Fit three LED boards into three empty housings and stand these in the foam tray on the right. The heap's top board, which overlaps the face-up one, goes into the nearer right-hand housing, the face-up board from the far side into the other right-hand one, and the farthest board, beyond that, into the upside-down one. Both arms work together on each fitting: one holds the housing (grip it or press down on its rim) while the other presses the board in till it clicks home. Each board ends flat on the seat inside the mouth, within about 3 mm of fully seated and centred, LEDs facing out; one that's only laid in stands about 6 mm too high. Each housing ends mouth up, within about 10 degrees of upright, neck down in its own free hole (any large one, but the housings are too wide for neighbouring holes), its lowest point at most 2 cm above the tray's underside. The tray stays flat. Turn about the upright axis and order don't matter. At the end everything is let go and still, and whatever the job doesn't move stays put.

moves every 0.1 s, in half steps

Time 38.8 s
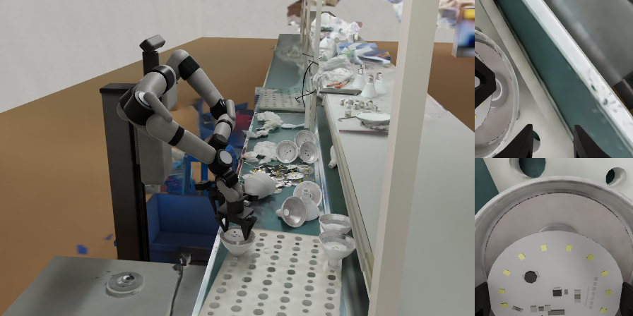C521 R502694594503599510584503445076e433587592 L488687614492588453431529567024e488622722

R507524508
R508524503
R508512503501498497514
R510500503501498497507
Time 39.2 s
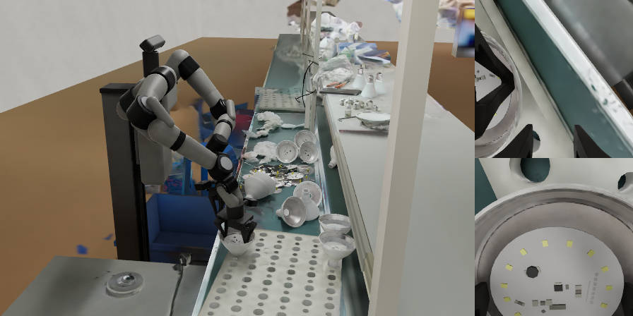C521 R502698595502599511584504446082e435590592 L488687614492588453431529567024e488622722

R511496500
R509494501
R509494501
R509496501
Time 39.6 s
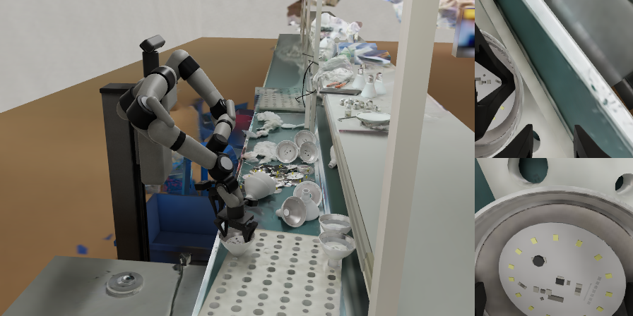C521 R502698595503599511584503446084e435590592 L488687614492588453431529567024e488622722

R507496502
R503484501500500500488
R503470501500500500488
R501476502514500503476 L509508486
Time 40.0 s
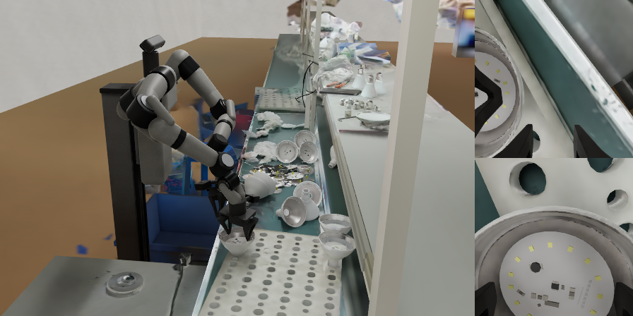C521 R504695597504599513585504448067e435589592 L489688614493588454431529567024e487622721

R496490495524502506483 L519516471501500502500
R495498491526504507474 L519516460
R492504501530504510483 L514510454498502505500
R495504504530502510473 L506514459
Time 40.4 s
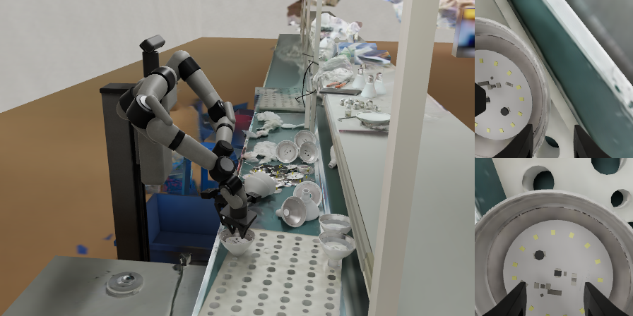C521 R504694594499595531583517448030e435590592 L494693608492589456431527567024e485622714

R497502503527502509483 L499518468
R498504511519500505492 L492512479
R497504510517500504483 L494510485
R498500507519500504483 L494512485
